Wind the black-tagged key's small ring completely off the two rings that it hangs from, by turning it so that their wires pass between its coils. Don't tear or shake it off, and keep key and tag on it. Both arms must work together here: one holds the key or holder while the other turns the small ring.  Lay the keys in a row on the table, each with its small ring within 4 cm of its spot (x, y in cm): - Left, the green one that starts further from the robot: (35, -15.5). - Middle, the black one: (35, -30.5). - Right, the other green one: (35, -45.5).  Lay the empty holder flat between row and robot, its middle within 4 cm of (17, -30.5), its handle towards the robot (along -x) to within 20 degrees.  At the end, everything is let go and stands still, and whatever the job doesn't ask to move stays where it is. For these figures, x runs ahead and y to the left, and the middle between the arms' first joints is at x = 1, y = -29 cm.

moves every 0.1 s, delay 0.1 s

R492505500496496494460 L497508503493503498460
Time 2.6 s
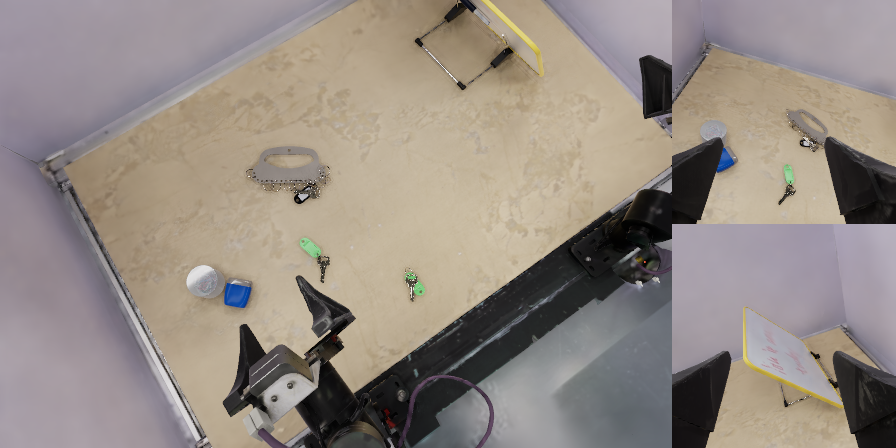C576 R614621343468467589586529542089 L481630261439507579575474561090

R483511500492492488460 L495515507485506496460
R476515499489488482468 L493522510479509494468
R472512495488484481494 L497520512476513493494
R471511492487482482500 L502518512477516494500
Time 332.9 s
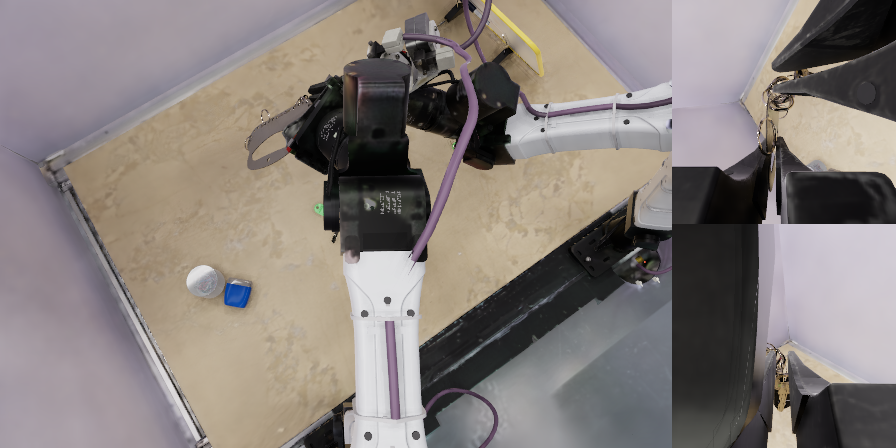C576 R494621327408464511508510599010 L487626317460558570570569483005

R500504497 L498491504506498499496
R499503497 L499492503505498499496
R499501496 L500494501503499499496
R499500496 L500497499
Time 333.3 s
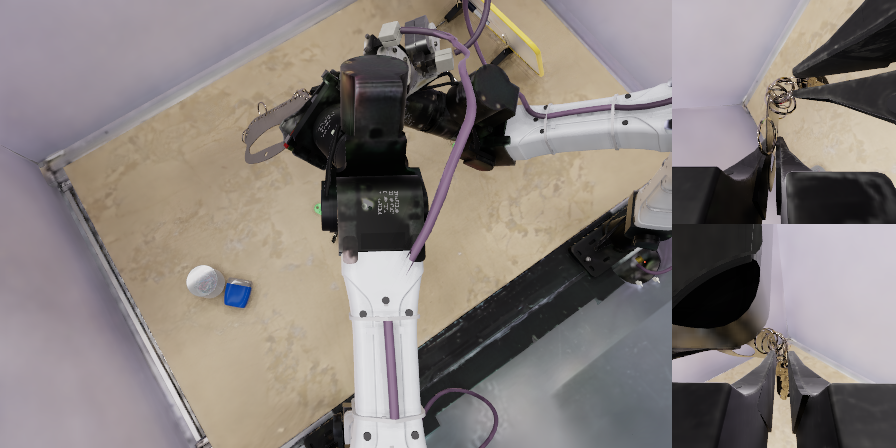C576 R494622328407464512508510599010 L487624318459555572571570487005

R499500497 L500498498
R499500497 L500498498
R499500498 L500498498
R499500498 L500498498
R499500498 L500498498
L500498498
L500498499
L501498499
L501498499
R500500500 L501498499
R499500500501498500500 L501498499
R499501501 L501498499
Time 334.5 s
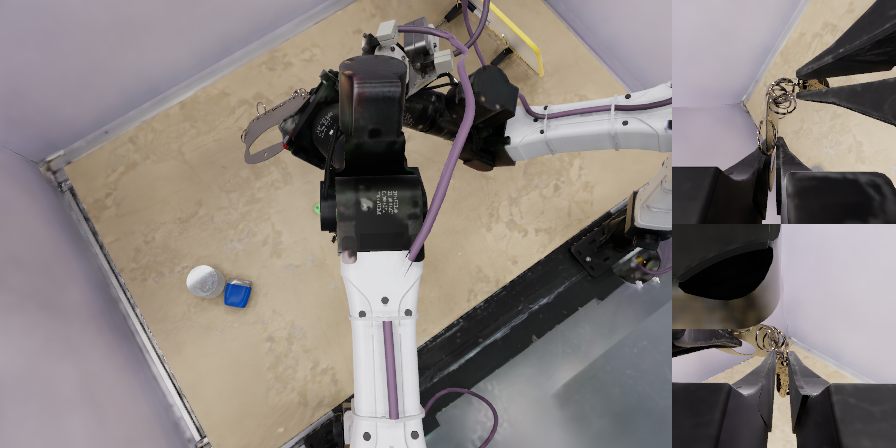C576 R494623327407465511508510599010 L486624318459555572571569488005

R499502501 L501498499
R499502503500498500500
R499503505500498500500
R499502506
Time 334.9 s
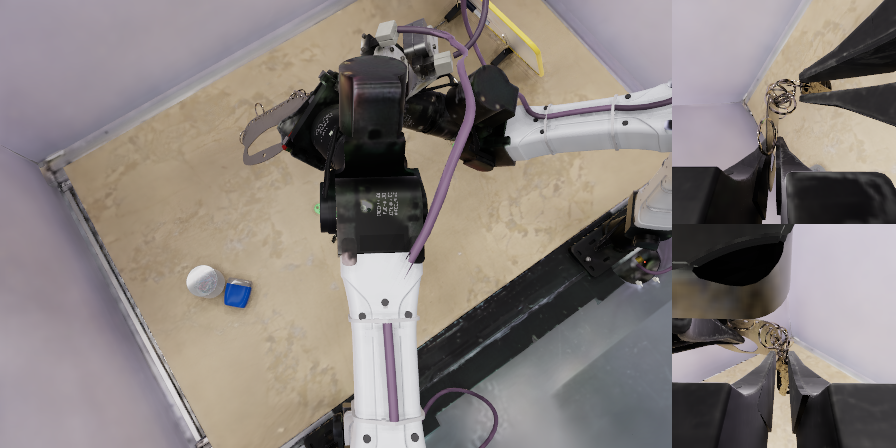C576 R494623326407465509506509599010 L486624318458555572571570488005

R499502507
R499502507
R499502507
R499502508
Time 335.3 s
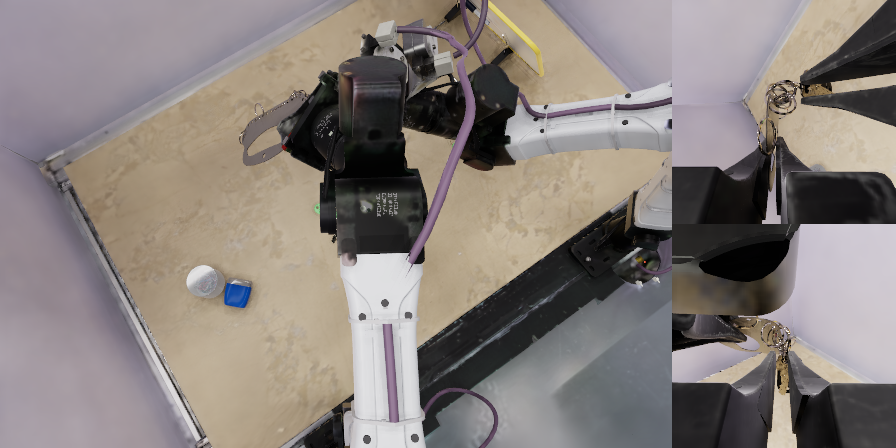C576 R494623326407465507504508600010 L486623318458555572571570488005

R499502506
R499502505
R498502505
R498502505
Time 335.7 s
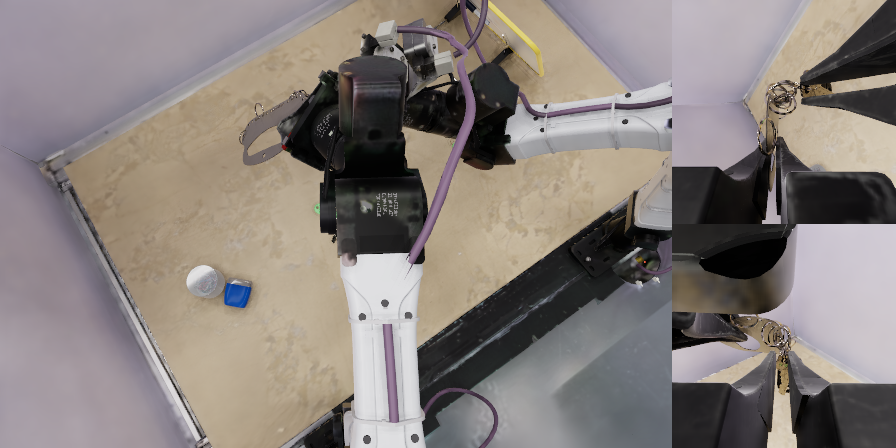C576 R494623326407465506503508600010 L486623318458555572571570488005

R499502504
R499503503
R500504502
R500503501
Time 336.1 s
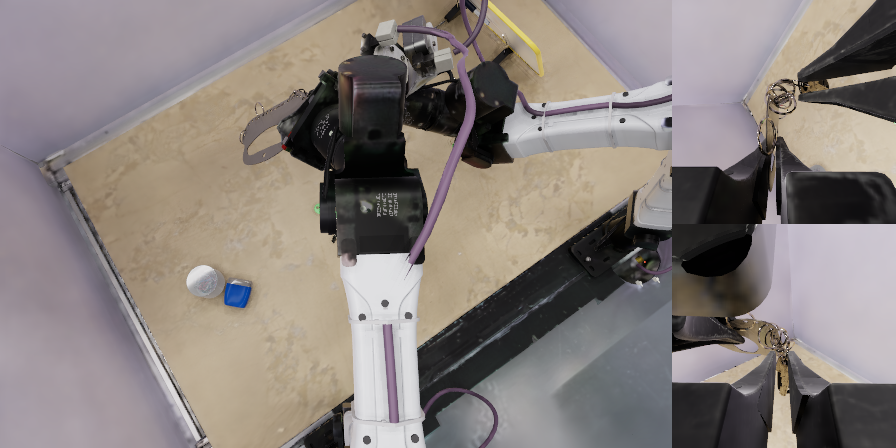C576 R494622326407464506503508600010 L486623318458555572571570488005

R499504501
R500503500
R500503500
R500503500
R500503500
R500503500
R500503501
R500503500
R500503500
R500503500
R500503500
R500503500
R500503500
R500503500
R500503500
R500503500
R500503500
R500503500
R500503500
R500502500
hold
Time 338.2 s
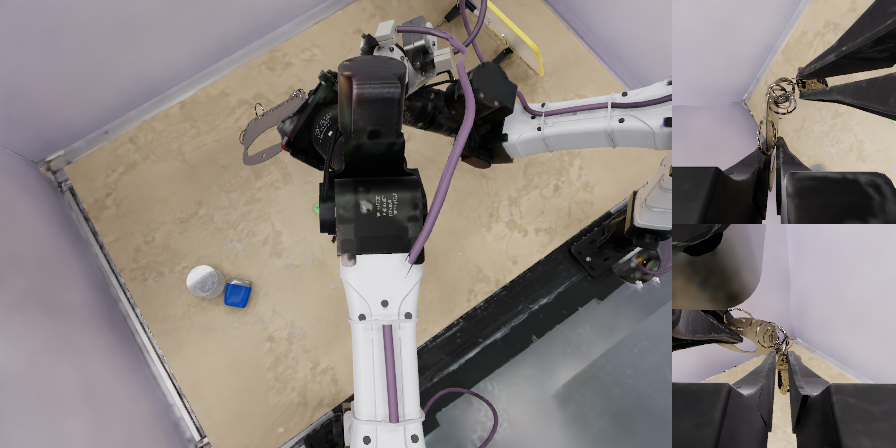C576 R494623327407464507504509600010 L486623318458555572571570488005

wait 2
L500500500500499499496
L501500499500499497496
L501500499500499495496
L502501500500499494496
L503503500500499492496
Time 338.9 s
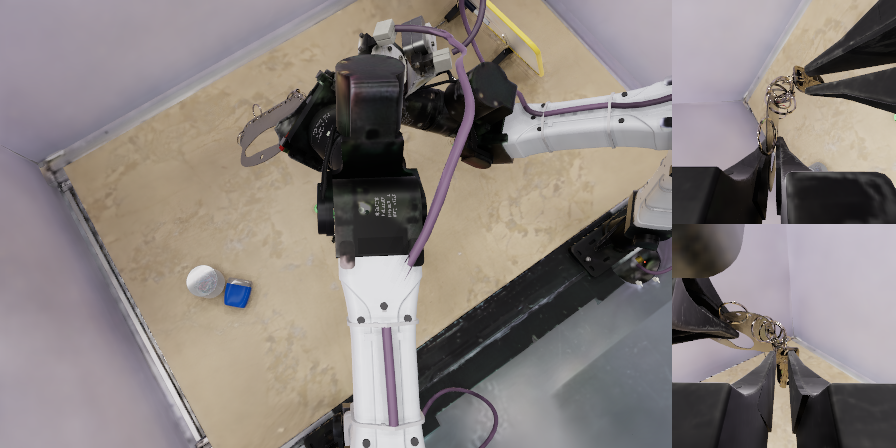C576 R494623327407465507504509600010 L485622317458556572571569488005

R500498499 L503506500499499492496
R501490499501499504500 L501513498496499494496
R502486499501499505500 L499517497495498496496
R502486499501500505500 L497519496494497497496
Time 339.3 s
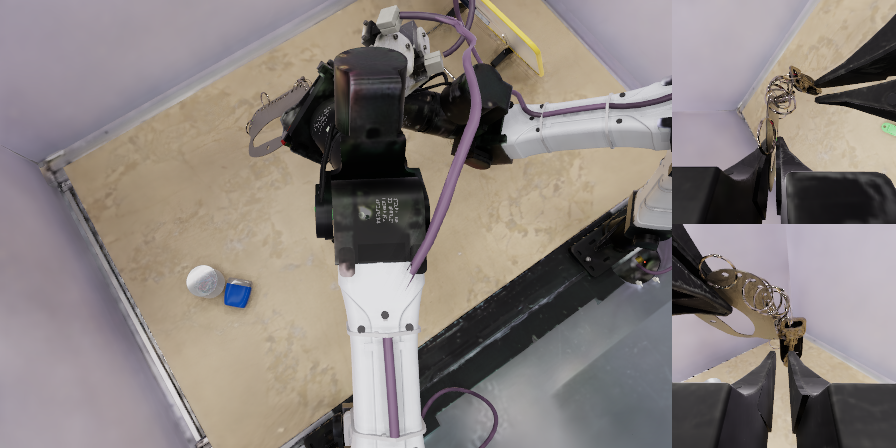C576 R493627327405469507504510599010 L488618318463554576575565490005

R502486499501500505500 L496518496494497498496
R502487499501499505500 L495518496494497498496
R502489500501500504500 L495516497494497499496
R501491499501500503500 L497515498495498499496
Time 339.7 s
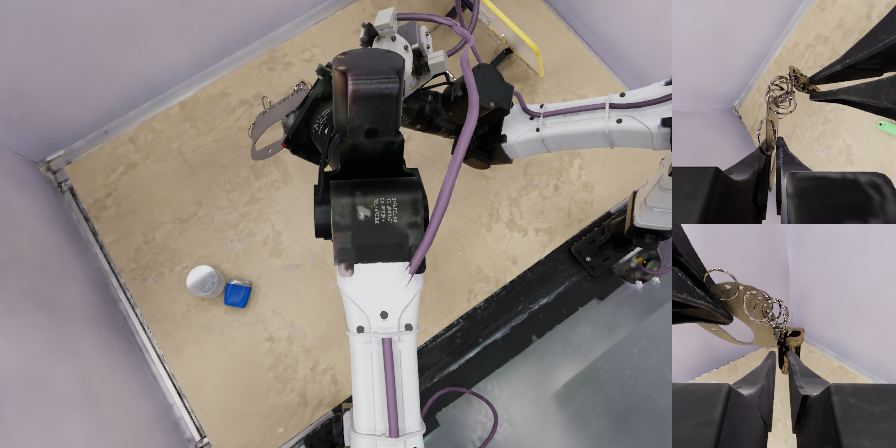C576 R494625327406467507504510599010 L487620318464556575576564489005

R500494500 L499512500496499500496
R500496499 L499506499
R500497500 L499503499
R500497500 L499502499
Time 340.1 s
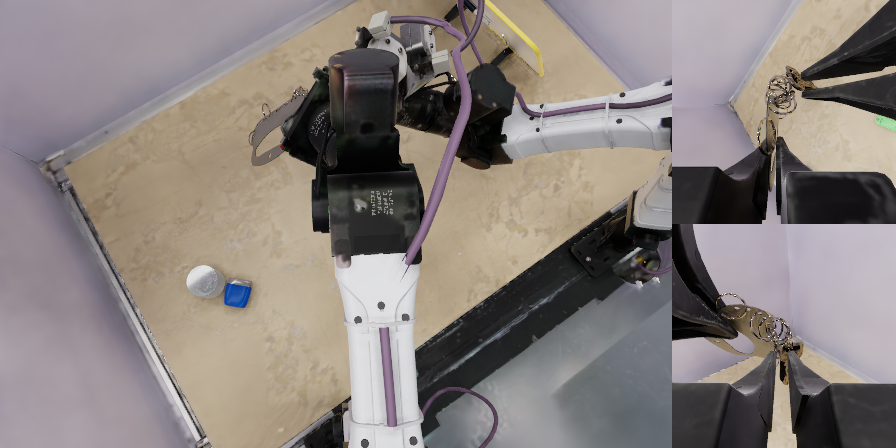C576 R494624327407465507504509599010 L487622317464559573577563488005

R500497500 L499502499
R500498499
R500498499
R500497500 L499498500
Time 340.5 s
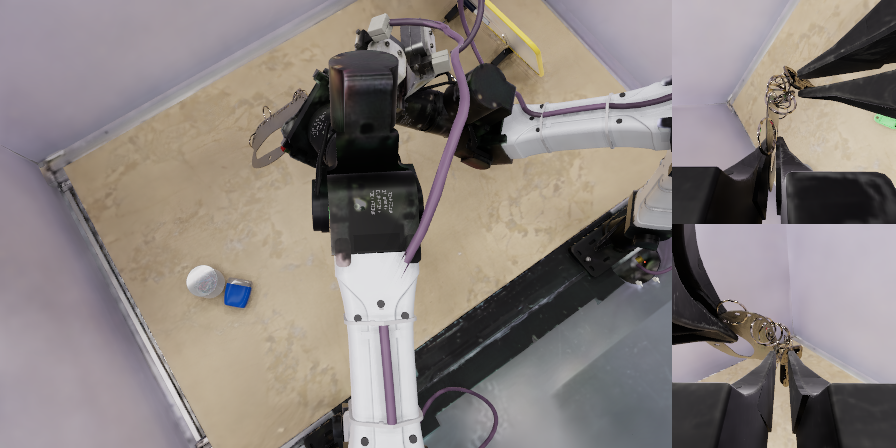C576 R494624327407465507504509599010 L487623317464559572577562487005

R500498501 L499498500
R500498500 L499498500
hold
hold
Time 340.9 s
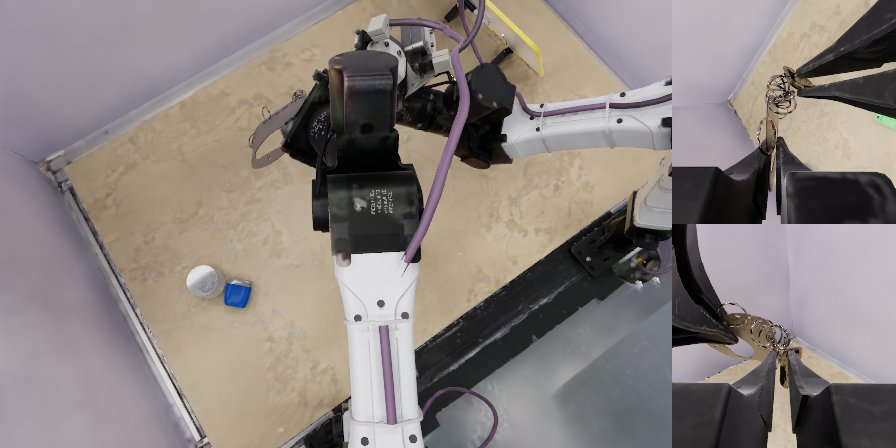C576 R494623327407465507504509600010 L487623317463559572577563488005

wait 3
R503502501498498500500
R507503501495496499500
R507504501490492499500
R507505502485489498500
R507506503481486497500
R505507501478483497500
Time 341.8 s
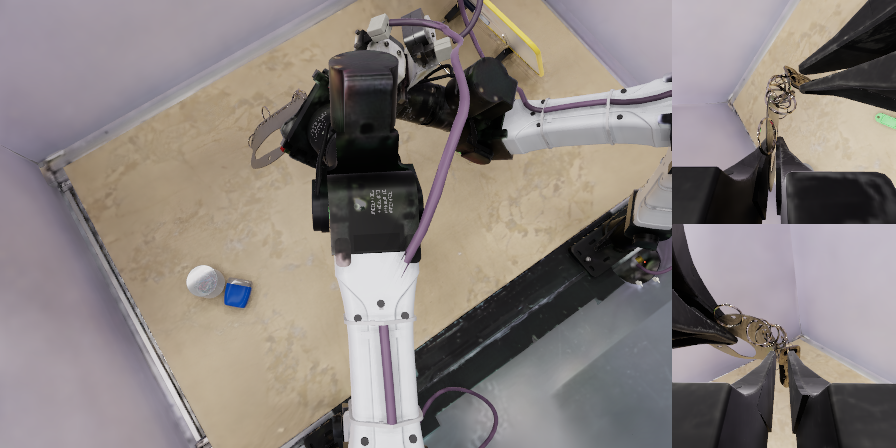C576 R495624328406465505499517599010 L487623317463559572577563488005

R503507500476481496500
R501507499475480496500
R498509499475480495500
R497515499474479494500
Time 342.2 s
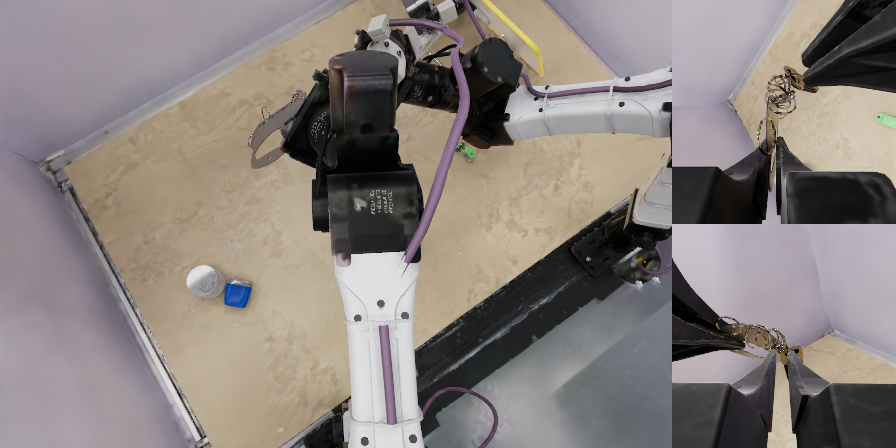C576 R496622329406465498485535592010 L487623317463559572577563487005

R496518499473479493500
R497517500473479493500
R498513500473480494500
R500509500474480495500
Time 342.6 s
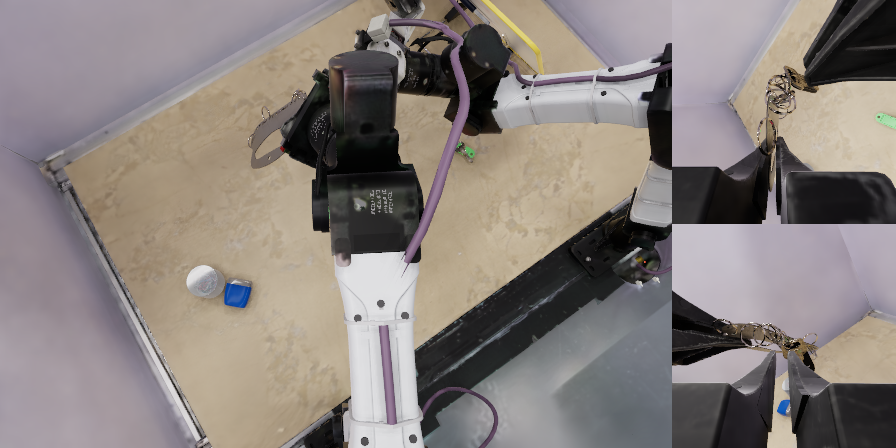C576 R495625330406467489471556578010 L487623317463559572577563487005

R500507500474480496500
R501507501475480497500
R501507501475480497500
R502508502474480497500
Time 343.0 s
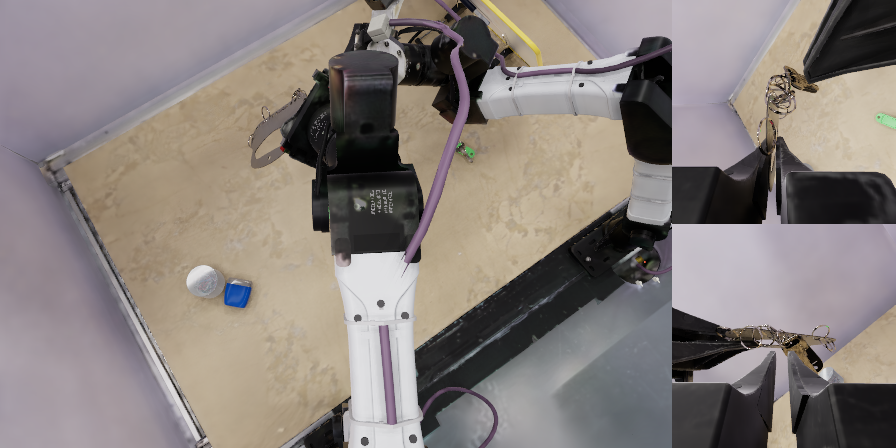C576 R494625331408466480461572557010 L487623317463559572577563488005

R502506501481485497500
R503504500487490498500
R503502499493494499500
R502501500497497500500
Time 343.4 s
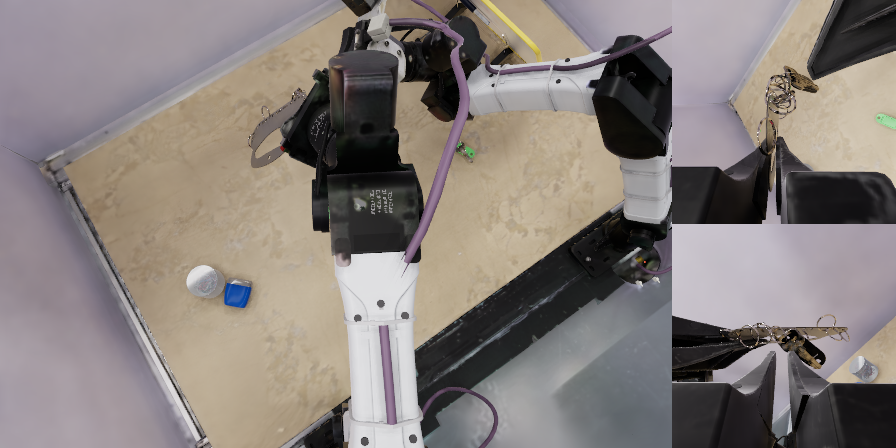C576 R494627331410465474457582538010 L487623317463559572577563488005

R501503501
R500505502
R500506503
R499506503
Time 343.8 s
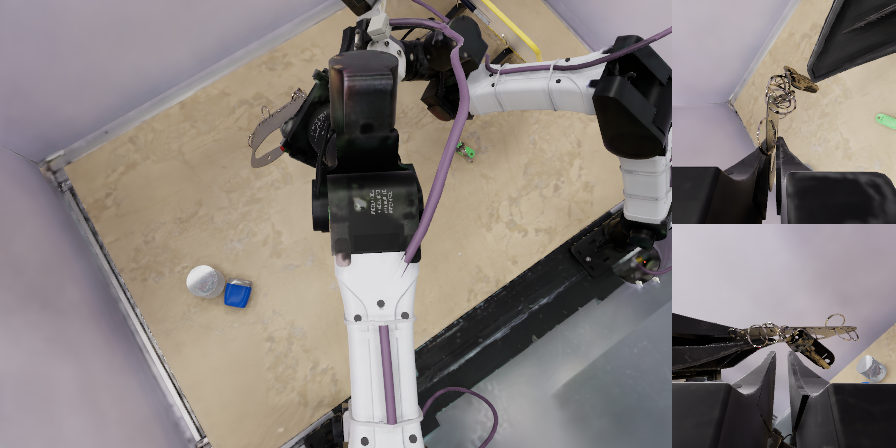C576 R495626330411464473456582536010 L487623317463559572577563488005

R500505503
R500502501
hold
hold
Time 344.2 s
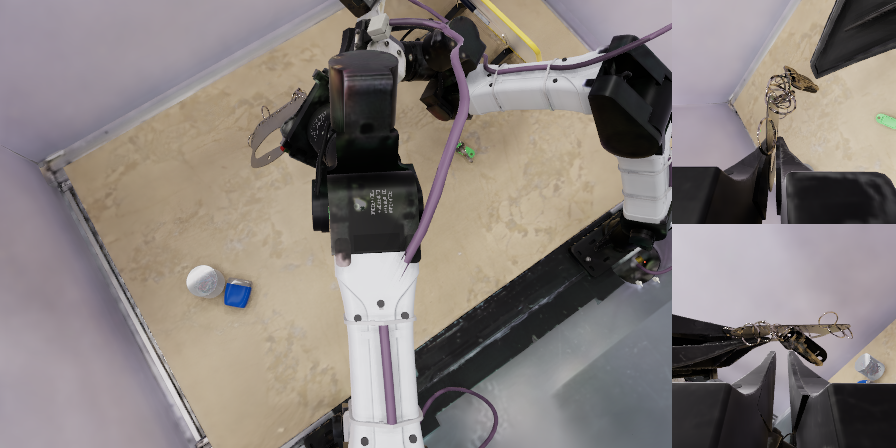C576 R495627331411464473456583536010 L487623317463559572577563488005

hold
R505504500504499500519 L501504501500506500496
R511508501509497500519 L502508502500513500496
R515512503513496500514 L504511502500519499496
R518515504516495500500 L508511504501523499496
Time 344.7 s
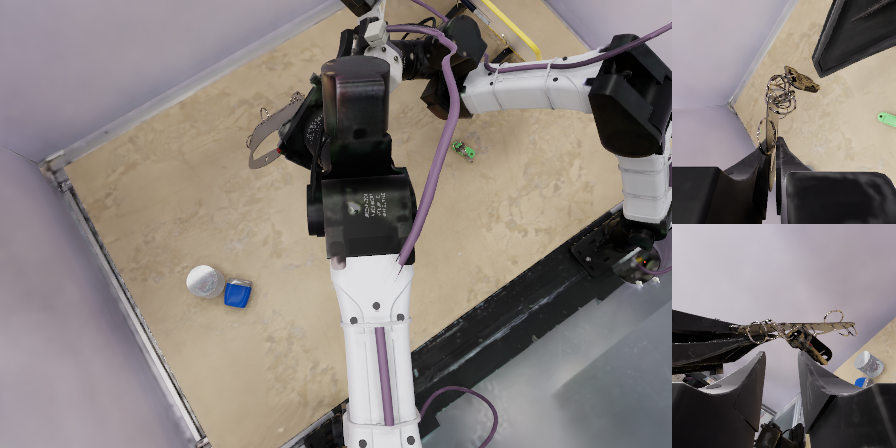C576 R496627332411465471455581537028 L486625317466560572576563484005

R518517501517495499500 L511508507502526499496
R517519497517494499500 L514508509503527499496
R516519495517494499500 L515509509502528498496
R516517494518494499500 L515509509502529498496
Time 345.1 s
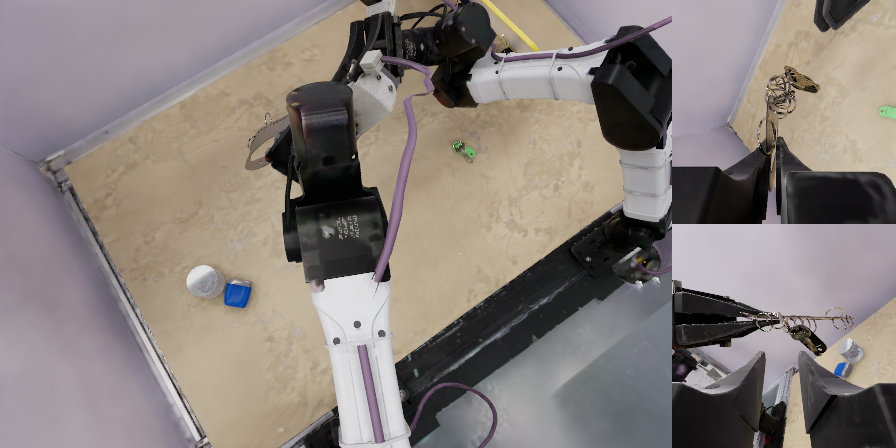C576 R501631334413469462453576546029 L485629316480560577572563470005

R516516495518494500500 L516509508502529498496
R515515495518494500500 L517509507502530498496
R514513494518494499500 L519510506502530498496
R512512493517495499500 L519510506502530498496
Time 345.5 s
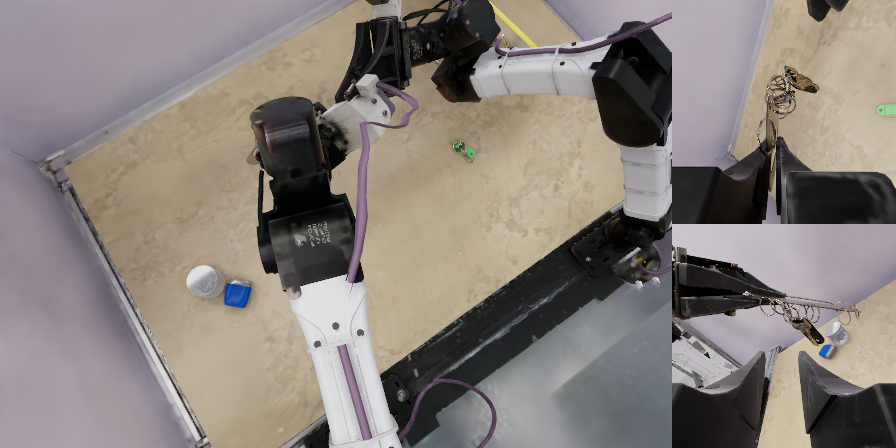C576 R504634334415475454450568553029 L485633317495561579566562457005

R511510491517495499500 L519511506502530498496
R511507490517495499500 L519514506501531497496
R510504489517494499500 L520518506500531497496
R510502489517494500500 L520523505498531496496
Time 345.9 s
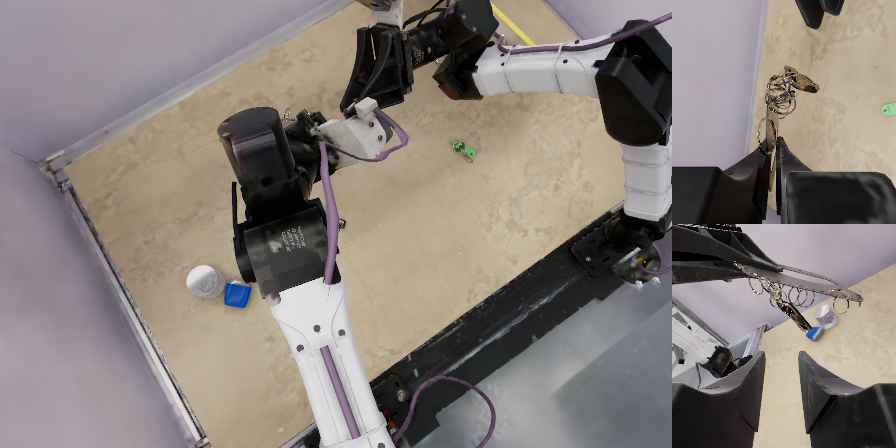C576 R506640332418483446447560560029 L486633318512558581555564446005

R508503489516495500500 L521523503497530495496
R507503489515495500500 L521519500497528495496
R506501489513496500500 L520512500498524495496
R505499487513496500500 L520509499499523494496
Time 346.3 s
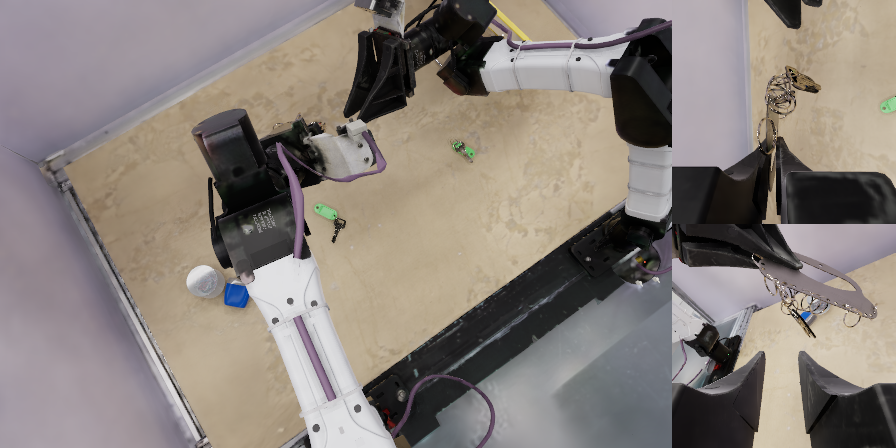C576 R508643331421492439444550566029 L486640320530559575539564434005

R504497487513496500500 L520510498499523494496
R504496486512495500500 L519511497498522493496
R503493486509496501500 L519511496497517493496
R503490486506496501500 L519507495497513492496
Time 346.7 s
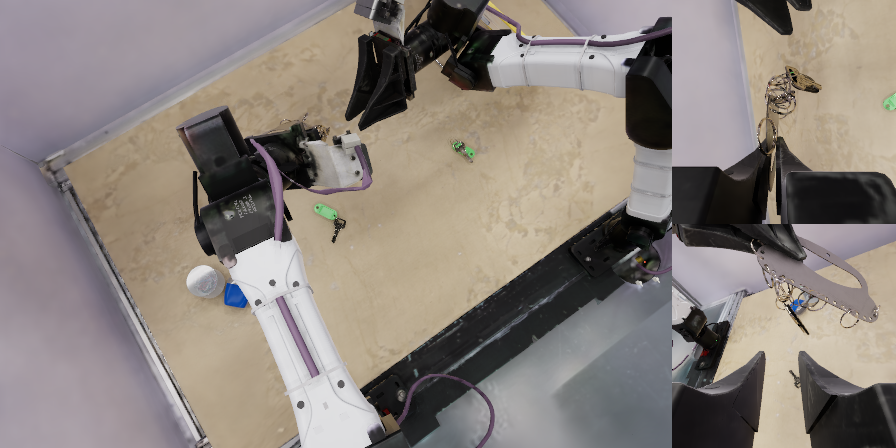C576 R508645330422499438443544570029 L487642321541559570527565429005

R503489487504497501500 L519504494497509492496
R503487488503497501500 L517502495497507492496
R503484489503497502500 L515502496497506492496
R503483489503497502500 L515502496497506491496
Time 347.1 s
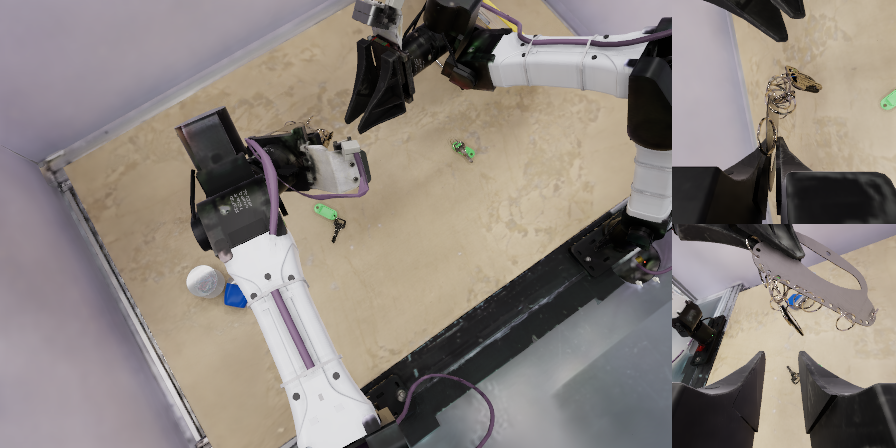C576 R508647330422501437444543571029 L488643321544559568524565428005

R503483490503498503500 L514502496497505492496
R503488493502498502500 L511504496497504493496
R502496497 L508503497498502495496
R500504501 L504500499
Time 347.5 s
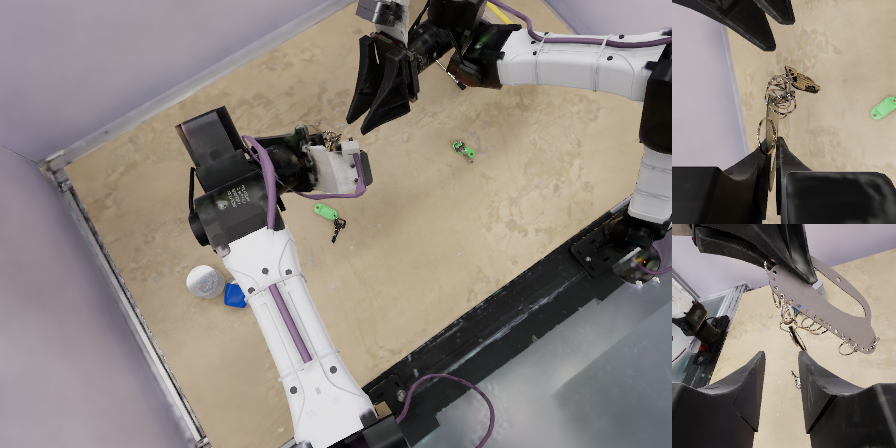C576 R509641327424501435440538571029 L491643320550558564525561425005

R499507502
R499506502
R499506502
R499506502
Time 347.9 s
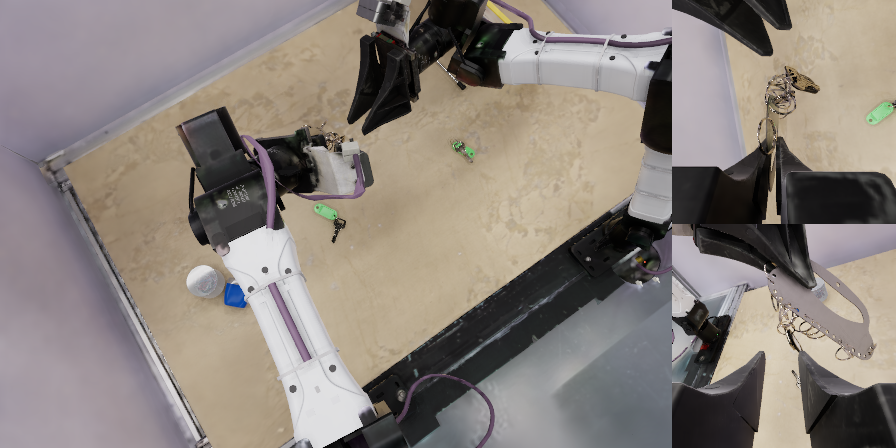C576 R509641327424501435440539570029 L492643319552557564525561425005

R499505502
R499505502
R499505502
R499505502
R495505499
R492505497
R489504494
R487501491
R487499490
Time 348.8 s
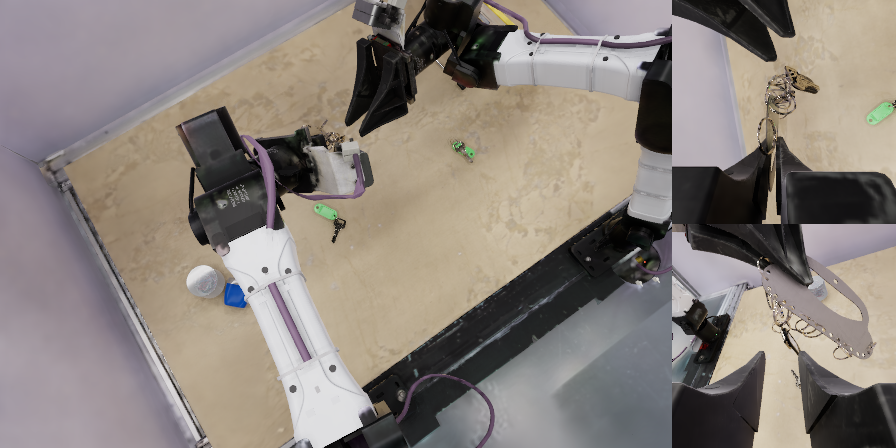C576 R508643326425501434440539570029 L492643319552557564525561425005

R487500492
R489501495
R489502496499503499500
R488502495499503499500
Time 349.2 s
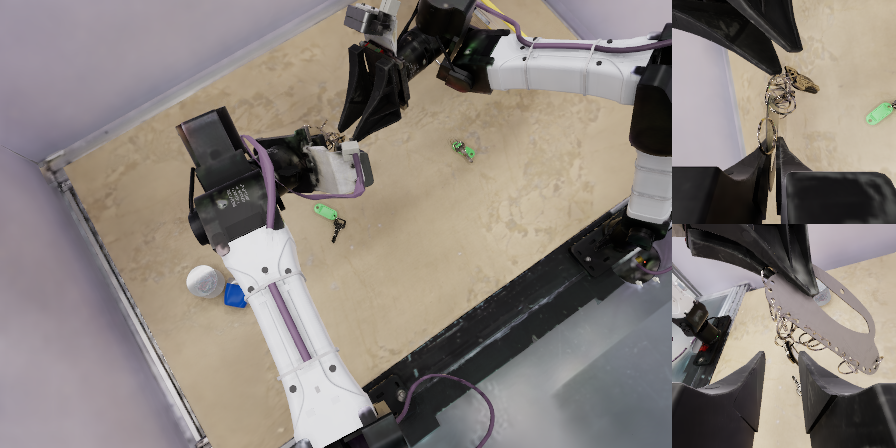C576 R505642324426501433438538569029 L492643319552557564525561425005

R488501495
R490501496
R493501498
R495501500
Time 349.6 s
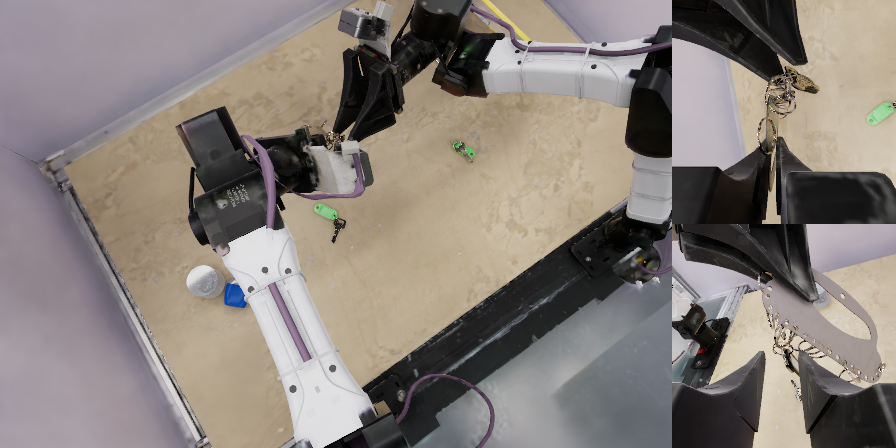C576 R503643322425501433439538569029 L492643320552557564525561425005

R495501500
R495501500
R496501500
R496501499
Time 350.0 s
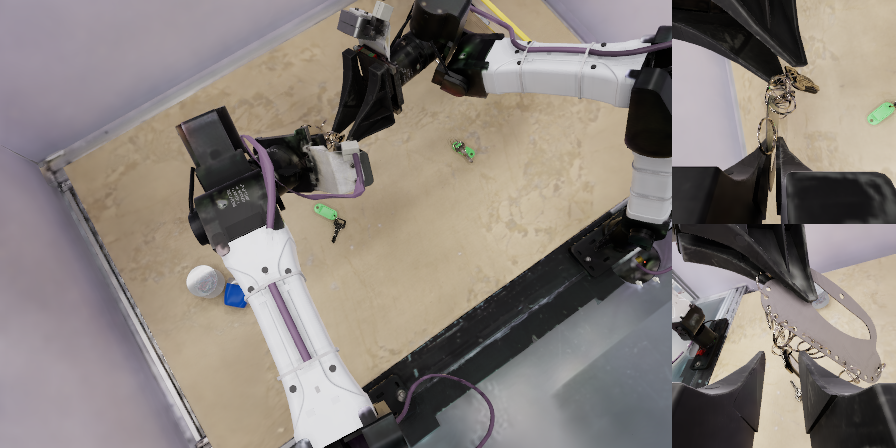C576 R503643322425501434439538570029 L491643320552557564525561425005

R498500499
hold
hold
hold
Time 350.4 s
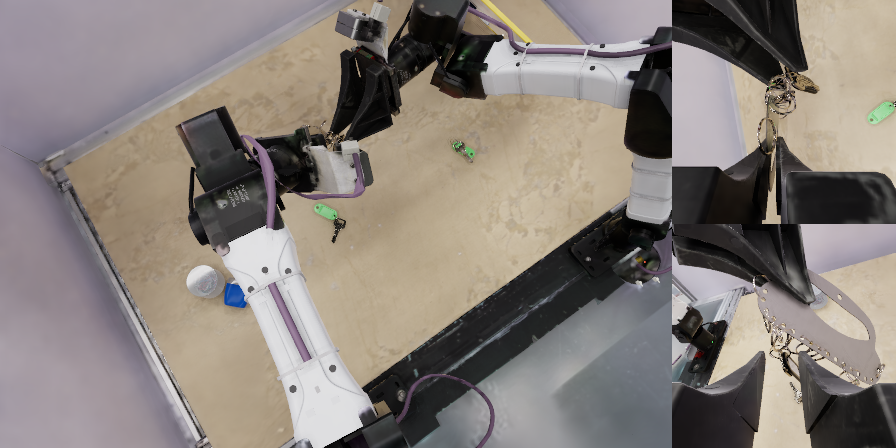C576 R502643322424501435440539570029 L491643320551557564525561425005

hold
R500499499
R499498499
R498498498
R498498497
R498499497
R498500497
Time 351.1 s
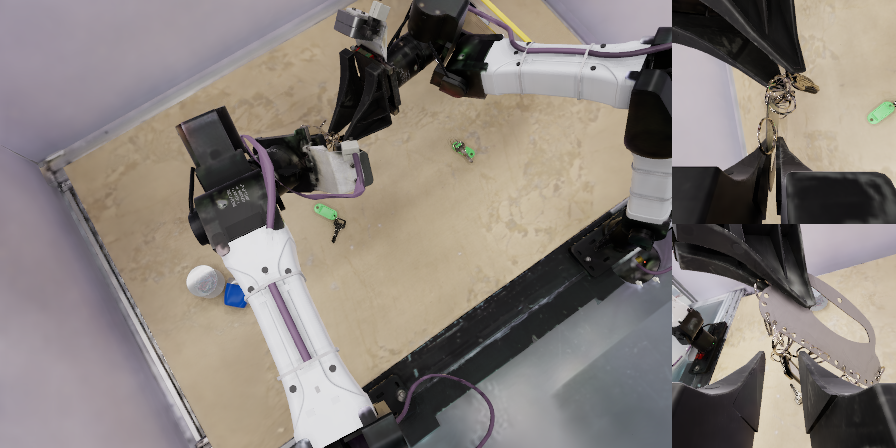C576 R502642322424501435440539570029 L491643320551557564525561425005

R498500498
hold
hold
hold
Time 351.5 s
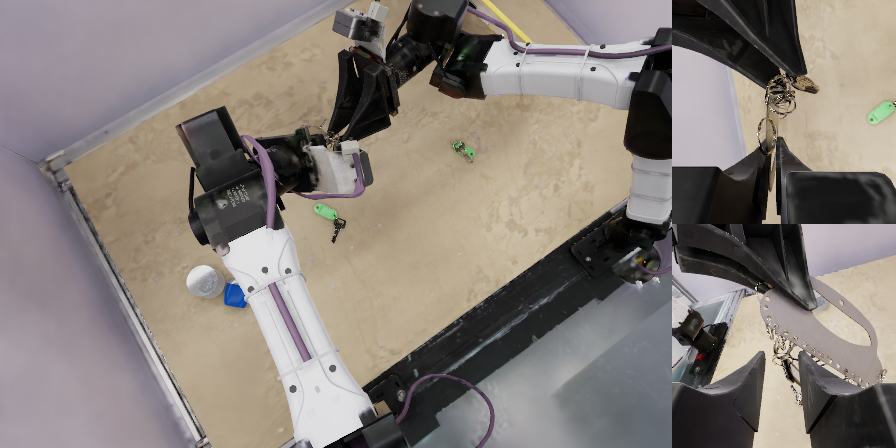C576 R501642321424501435441539570029 L491643320551557564525561425005

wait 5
R500500500500500500490
R500499500500500500490
R500500500500500500493
hold
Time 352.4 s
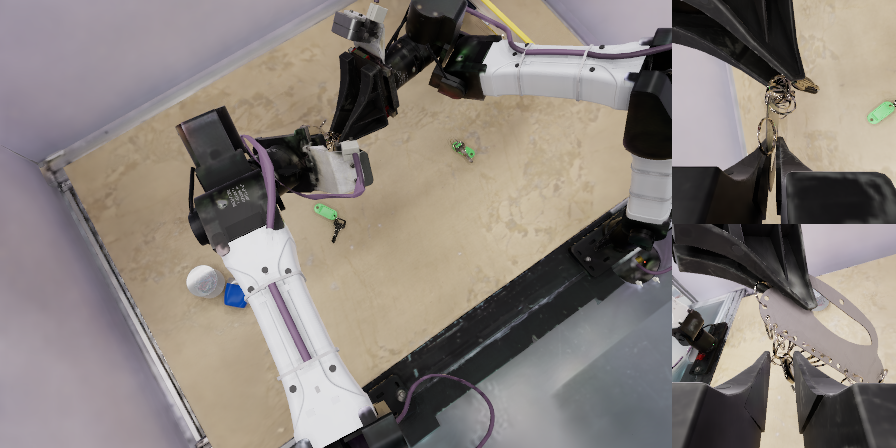C576 R501642321424501435441539570020 L491643320551557564525561425005

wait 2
R500500500500500500491
R500500500500500500491
R500500500500500500492
R500500500500500500493
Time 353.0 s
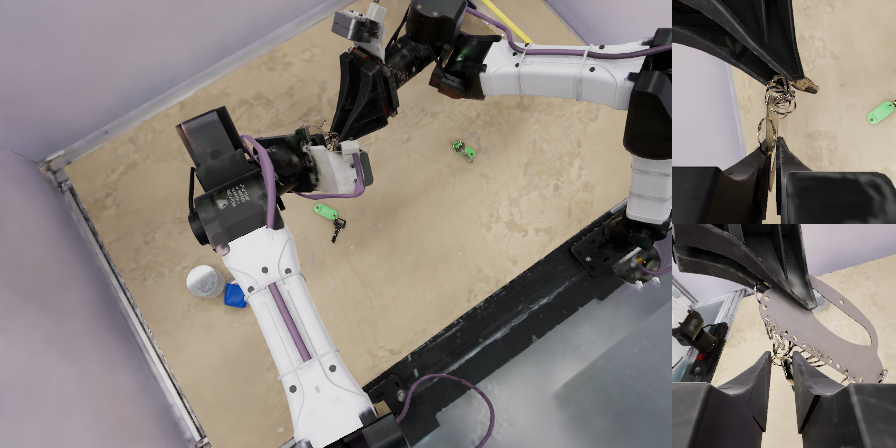C576 R501642321424501435441539570018 L491643320551557564525561425005

R500500500500500500493
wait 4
R501500500505500505490
R501500499511500509490
R501500499516500513490
R502499498519500516490
R503499497521500518490 L501499501
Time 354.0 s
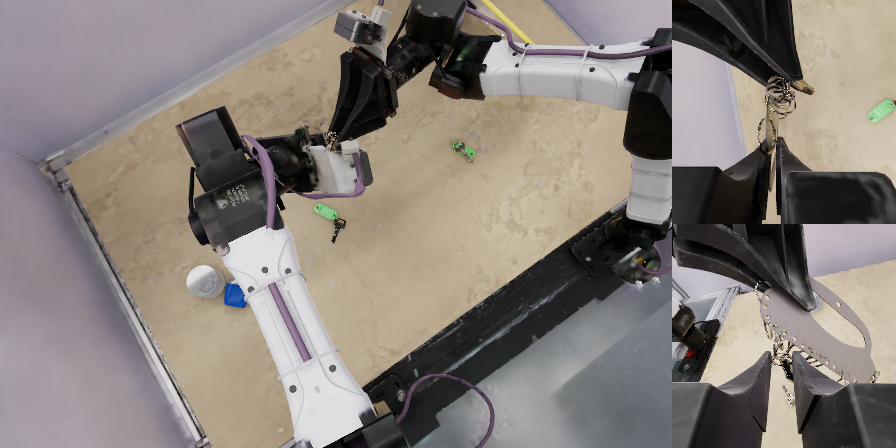C576 R500643322424501435438531573018 L491643320550558564525561425005

R505498496521500518490 L502498501
R506497496522500519490 L502497501
R506496495522500519490 L502496501
R506496495523500519490 L502495501
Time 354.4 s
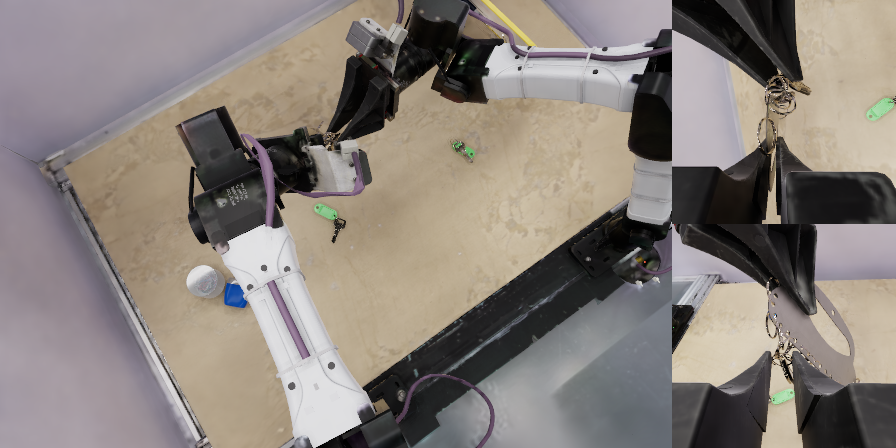C576 R500643322424501435435509576018 L490644320550559564525560424005

R506496495522500519490 L502495501
R506496496517500515490 L502495501
R506496496511499510490 L502496501
R506497496507499506490 L502496501
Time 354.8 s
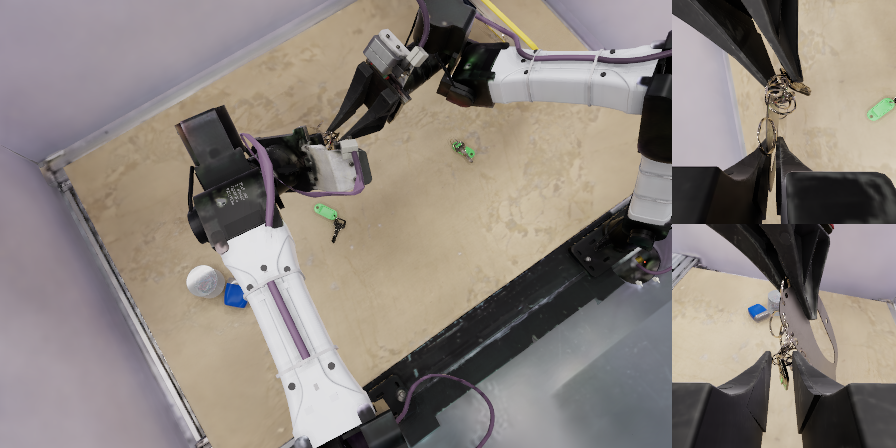C576 R500643321424501435436486576018 L490643320550559564525560424005

R506498495504499503490 L502497500
R506498495503499502490 L503498500
R507499495 L503498500
R506499495 L502498500
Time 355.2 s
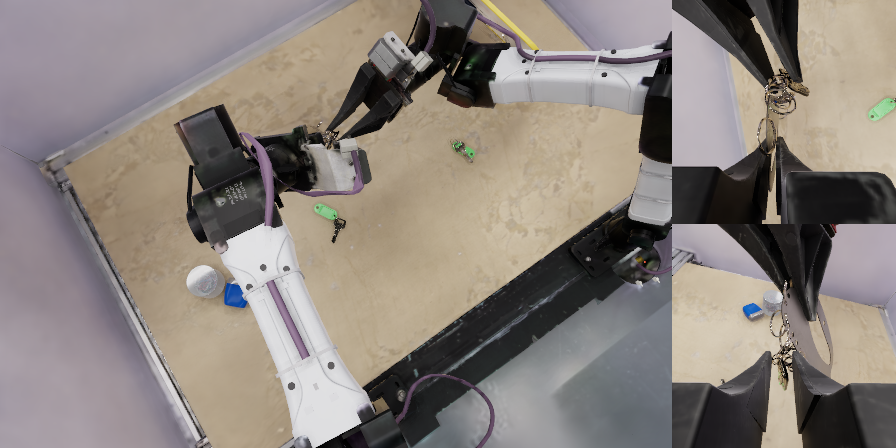C576 R500643322424501435437481575018 L490643320550558564526560425005

R505500496
R503500497
R501501497
R501501498
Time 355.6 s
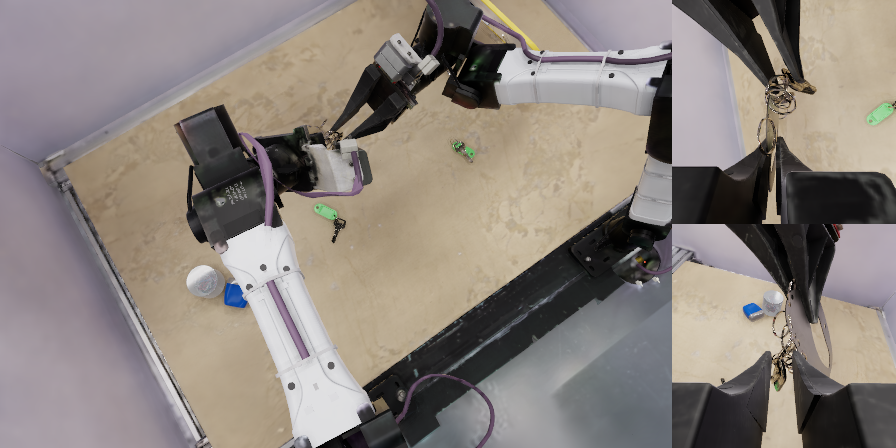C576 R502642321424501435437479575018 L491643320552557563526560425005

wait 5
R500501500504500504490
R501502499509500508490
R501502499514500512490
R501502499517500514490 L498500500
R501502500518499515490 L498500500
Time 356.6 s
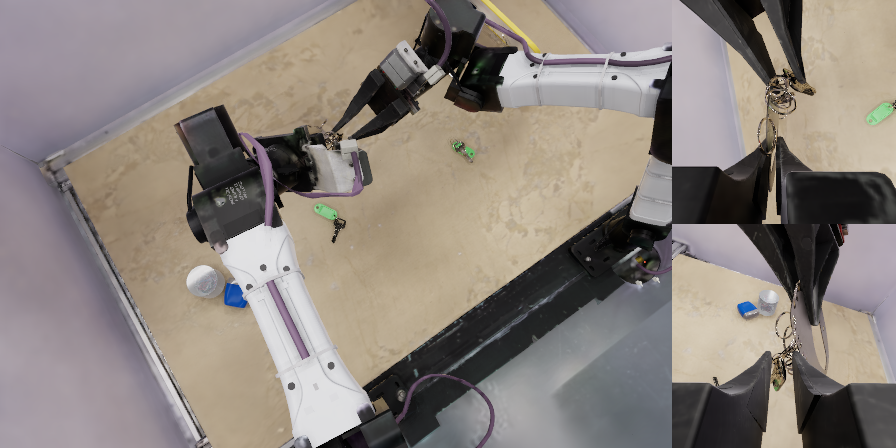C576 R502642320423501436438472573018 L491643320552557563526560424005

R500502501518500515490 L498500500
R501502500518499515490 L498500500
R501502499518499516490 L497500500
R501502499518499516490 L497500500
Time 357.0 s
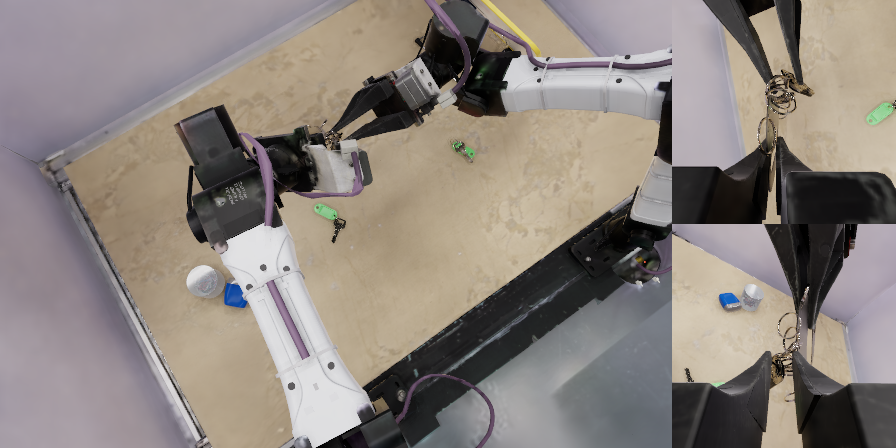C576 R502642320423501436444452567018 L491643320552557563525560424005

R502503498518498516490 L497500500
R502503498518498515490 L497500500
R502502498519498515490 L497499499
R502503498519498515490 L497500499
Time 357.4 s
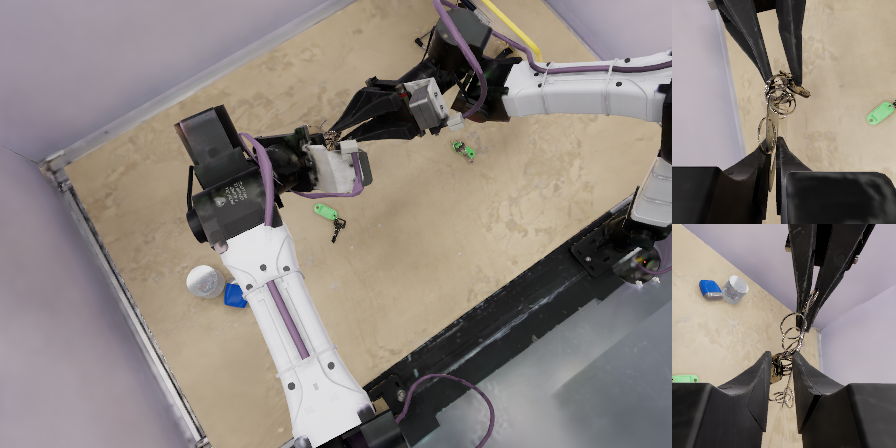C576 R502643320423501437454431556018 L491643320552557563525561425005

R502503497519498515490 L497500499
R502503496513498511490 L497500499
R503503496508497507490 L497499500
R503502496505497504490 L498500499
